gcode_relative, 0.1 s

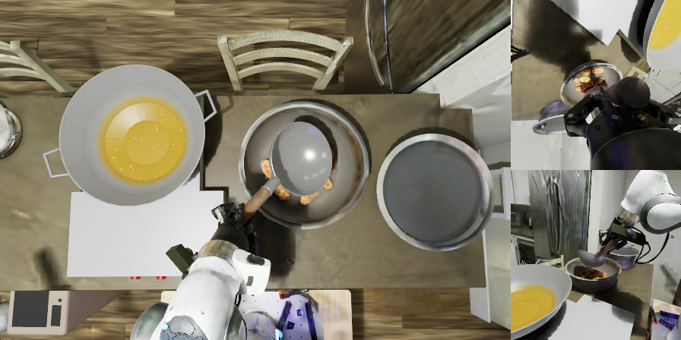R 424 17 299, 44 -19 -88, 79 55 28, 31. Camera 454 -13 1011, 10 1 -99, -1 -100 -1

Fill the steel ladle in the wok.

G91 G1 X-2.1 Y-10.3 Z7.9 A4.3 B-0.3 C0.0 S0.2
